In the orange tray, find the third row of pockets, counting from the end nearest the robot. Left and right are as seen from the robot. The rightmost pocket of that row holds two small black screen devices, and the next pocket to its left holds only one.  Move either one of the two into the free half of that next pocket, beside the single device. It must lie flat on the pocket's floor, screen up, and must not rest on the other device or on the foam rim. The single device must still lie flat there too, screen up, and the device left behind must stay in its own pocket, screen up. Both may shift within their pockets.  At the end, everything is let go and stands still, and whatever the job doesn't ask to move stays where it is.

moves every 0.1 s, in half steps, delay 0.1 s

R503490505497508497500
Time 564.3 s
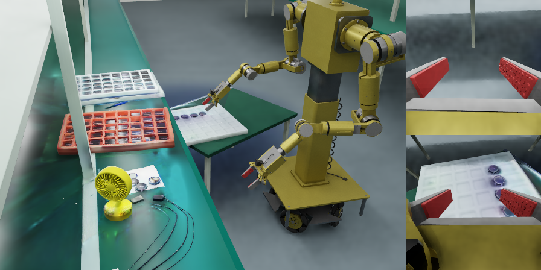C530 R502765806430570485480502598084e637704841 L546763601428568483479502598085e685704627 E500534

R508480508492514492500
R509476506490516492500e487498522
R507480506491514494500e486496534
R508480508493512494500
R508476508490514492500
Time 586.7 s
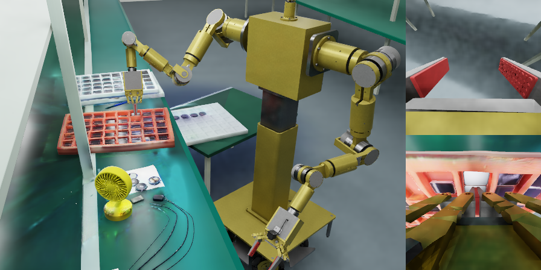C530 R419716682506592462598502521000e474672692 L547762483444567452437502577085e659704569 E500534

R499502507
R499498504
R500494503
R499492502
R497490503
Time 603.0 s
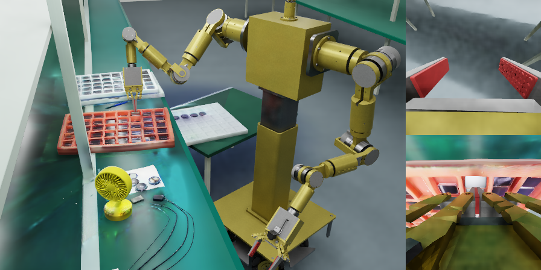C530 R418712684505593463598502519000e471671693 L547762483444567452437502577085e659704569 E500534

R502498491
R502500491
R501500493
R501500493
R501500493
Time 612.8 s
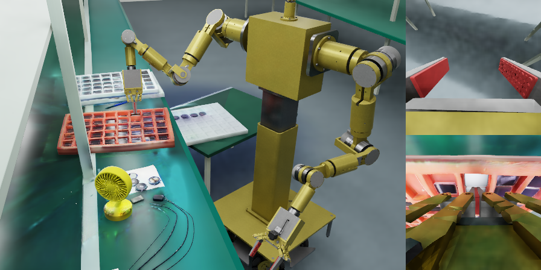C530 R418714683506593463598501521000e472671693 L547762483444567452436502577085e659704570 E500534

R498492509
R498494509
R498496509
R500498500
R500498490
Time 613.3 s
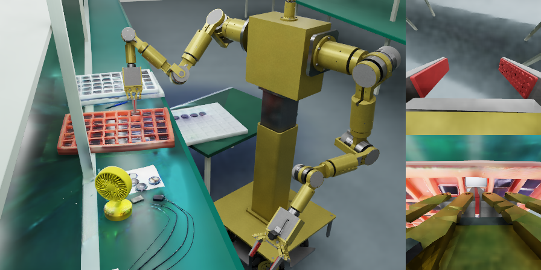C530 R418712685506593463598502520000e471671694 L547762483444567452437502577085e659704569 E500534

R503498487
R503496487
R502498491
R501500493
R502500491
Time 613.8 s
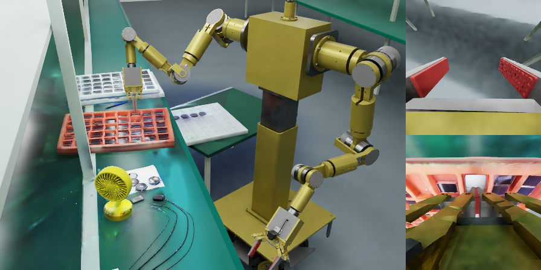C530 R418712683506593464598501520000e472670693 L547762483444567452437502577085e659704569 E500534

R502500491
R501498493
R502498494
R502500494
R501500496
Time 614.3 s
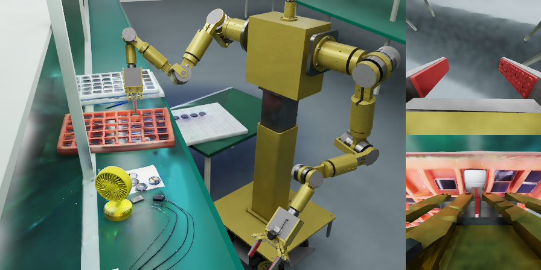C530 R419711682506593464598501520000e472670692 L547762483444567452437502577085e659704569 E500534

R499500494
R501500496
R501502498
R500504497
R500504497
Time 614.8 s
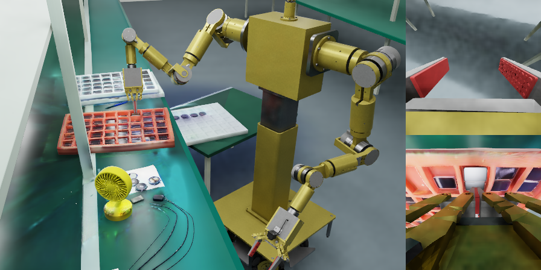C530 R419712681506593464598502520000e473670691 L547762483444567452437502577085e659704569 E500534

R501504498
R501504498
R500504497
R500504497
R501504498
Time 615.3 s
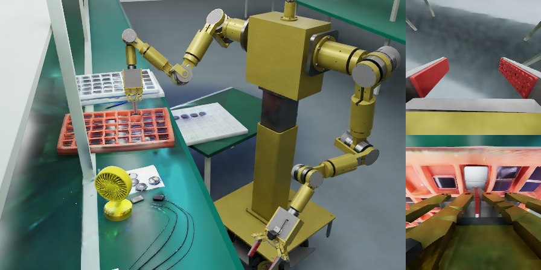C530 R419712680506593464598502520000e473671691 L547762483444567452437502577085e659704569 E500534

hold
hold
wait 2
R499504502497502500500
R500508503
R500508503
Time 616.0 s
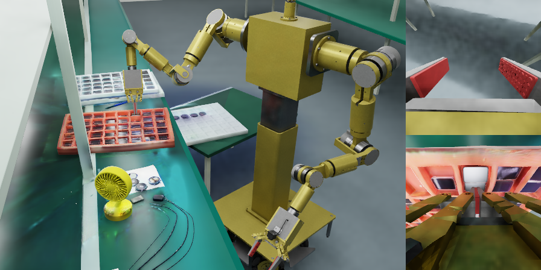C530 R419714680506593463598502519000e474671691 L547762483444567452437502577085e659704569 E500534

R500506503
R499504507
R497502513
R497500516
R497500516
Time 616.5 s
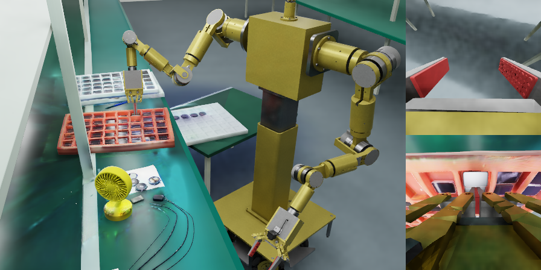C530 R419715682505593463598502519000e474672692 L547762483443567452437502577085e659704569 E500534

R498496512
R498494506
R498494506
R499494504
R499494507
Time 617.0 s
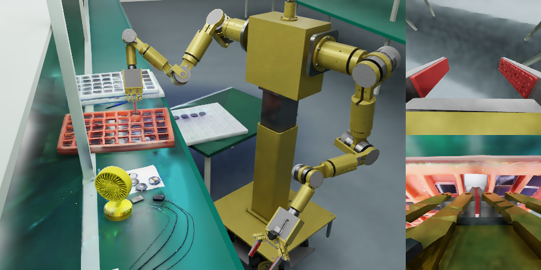C530 R418713683506592462598502519000e472671693 L547762483444567452437502577085e659704569 E500534

R500494510
R497494510
R497496510
R498498509
R499498507
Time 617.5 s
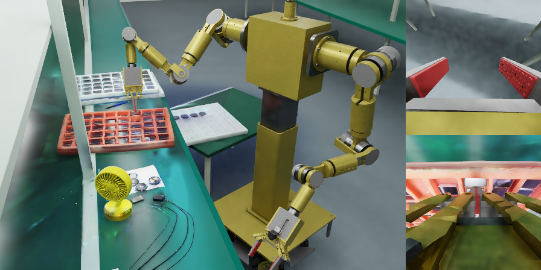C530 R418712685506592462598502519000e471671694 L547762483444567452437502577085e659704569 E500534

R499500507
R498500506
R498498506
R499498507
hold
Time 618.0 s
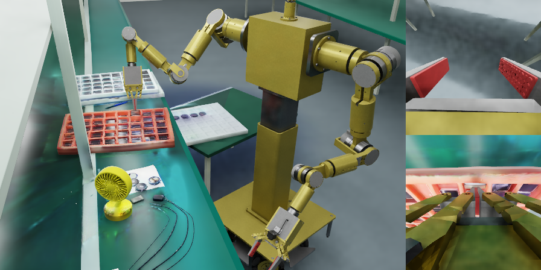C530 R418712688505593463598502519000e470671696 L547762483444567452437502577085e659704569 E500534

R500490500
R501480498
R500488500
hold
hold
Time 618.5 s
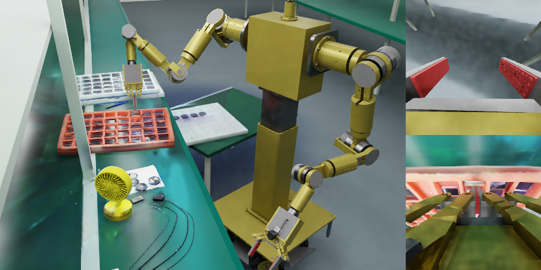C530 R418709688506593462598502519000e469669696 L547762483444567452437502577085e659704569 E500534

hold
R500500500504484501500
R500500497512470502500
R498500499516468503500
R501500498516466503500
R501500498514466501500
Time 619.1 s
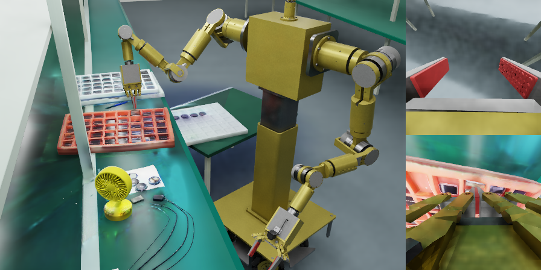C530 R418709688511596473592501539000e467668697 L546762483443567452437502577085e659704569 E500534

R500500500514466501500
R500500500514466501500
R498498499514466501500
R500498497516466503500
R501500498516466503500
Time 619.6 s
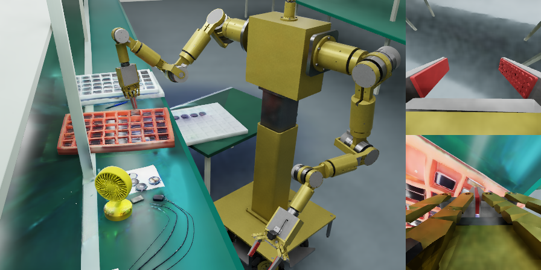C530 R418709688515598491574495567000e464667698 L546762483443567452437502578085e659704569 E500534

R501500498514468501500
R500500500514468501500e500494490
R500500500514466501524e502496488
R501500496514466501524
R500500497516466503520
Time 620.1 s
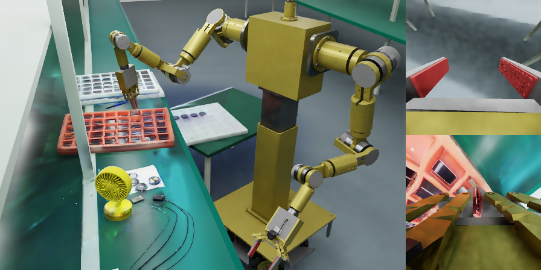C530 R418709688513599510549485586011e464666697 L546762483443567452437502578085e659704569 E500534

R501500498516466503505
R501500498514466501500
R501502498514466501500
R501502498516468503500
R501500498516468503500
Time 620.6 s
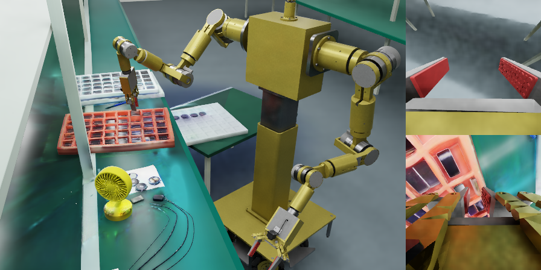C530 R418709687505596527519472594022e464667697 L546762483443567452437502578085e659704569 E500534

R501500498514466501500
R501502498514466501500
R501502498514466501500
R501500498514466501500
R500502500509482502500
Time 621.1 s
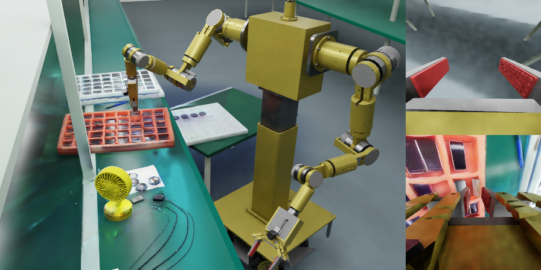C530 R418709686493591540488459591022e465670698 L546762483443567452437502578085e659704569 E500534

R500504503e508508496
R500504503
R500506500
R500504503
R500504503
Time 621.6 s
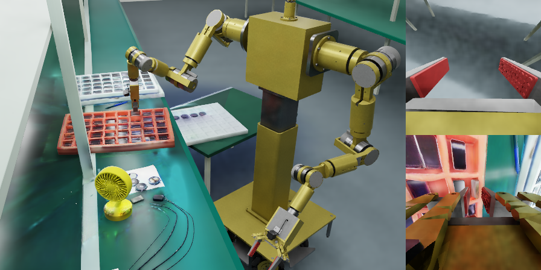C530 R418710687490590542485456589022e466671698 L546762483443567452437502578085e659704569 E500534

R499506502
R500504503
R500504503
R499506502
R499504502
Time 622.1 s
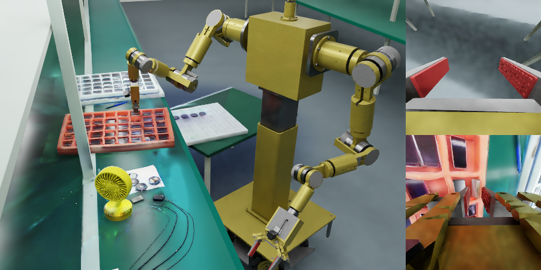C530 R418711687490590542484457589022e467672698 L546762483443567452437502578085e659704569 E500534

hold
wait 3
R499508504
R498514506501498498500
R498512506
R498510506
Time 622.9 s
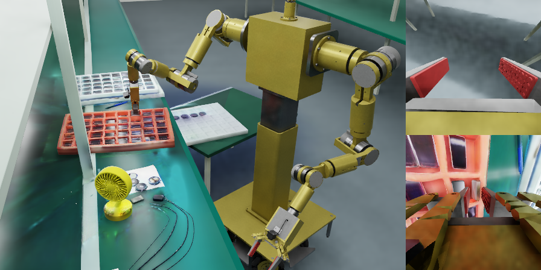C530 R418713688490590542484456589022e467673699 L546762483443567452437502578085e659704569 E500534

R499508504
R500506503
hold
hold
R501500496500500500495
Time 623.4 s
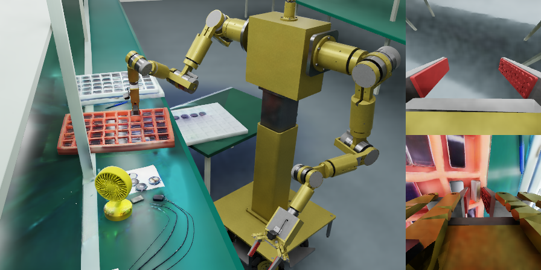C530 R417714689490590543484456588022e467673700 L546762483443567452437502578085e659704569 E500534

R501502493500500500495
R501502493
R501500493
R501500496500500500495
R501502498500500500495
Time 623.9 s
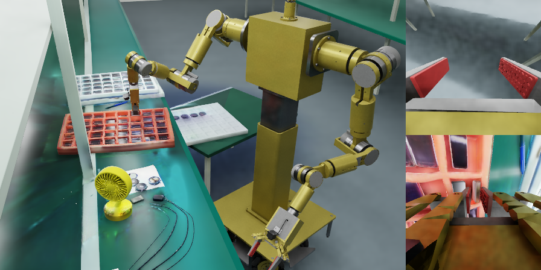C530 R417715688490590543483456588017e467673700 L546762483443567452437502578085e659704569 E500534

R500502497500500500493
R500502497500500500495
R501502498500500500495
R500502500500500500495
R500498497500500500495
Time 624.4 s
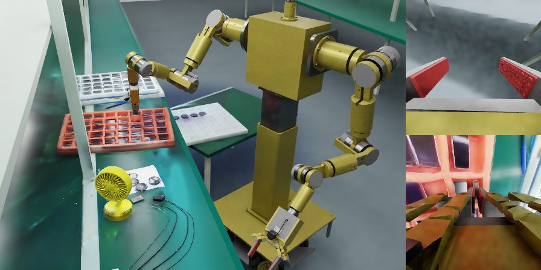C530 R418715687490590543483456588003e468673699 L546762483443567452437502578085e659704569 E500534

R501494496
R501488496
R501482496500502500495
R501478493499502502495
R503476490499500502495
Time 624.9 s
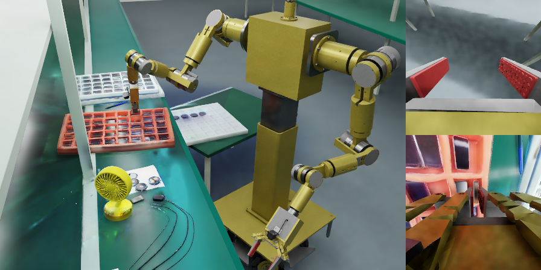C530 R418712686490590543484456588009e467671698 L546762483443567452437502578085e659704569 E500534

R502480491500500500506
R501486486507500501500
R502486478512500502500
R505486475512500502500
R503490484509500502500
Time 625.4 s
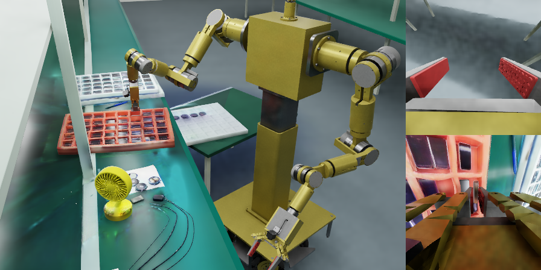C530 R419707683490587548484451586009e467667693 L546762483443567453437502578085e658704569 E500534

R504496483509500502500
R505498478509500502500
R503496477509498502500
R504496480509500502500
R504498480507500501500
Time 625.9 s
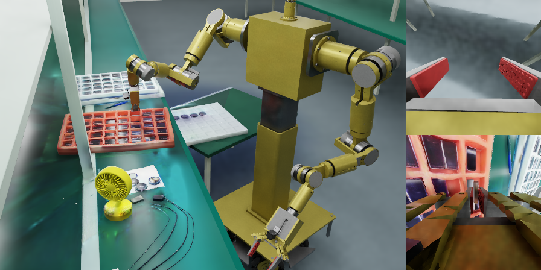C530 R420706677488583555485444581009e468663686 L546762483443567453437502578085e658704569 E500534

R502498481506500502500
R503498487506500502500
R503502487507500501500
R503502487507500501500
R502500488
